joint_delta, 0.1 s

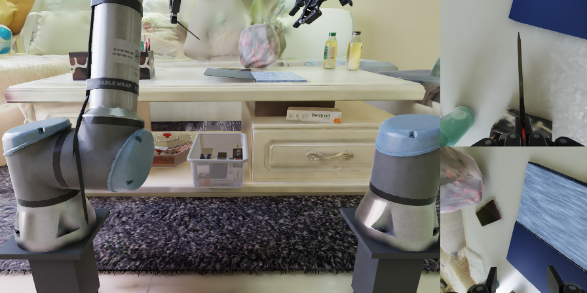R joints -77 -86 -100 -38 111 92, 603 -245 340, 56 51 -65, -70 -12 -70, 56. L joints -96 -112 -50 -96 99 68, 670 181 345, 23 13 -97, -93 -26 -25, 6. Camera -554 2 277, 94 1 -33, 1 -100 -1

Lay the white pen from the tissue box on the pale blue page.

R500500500500500500499 L434490406646441344495
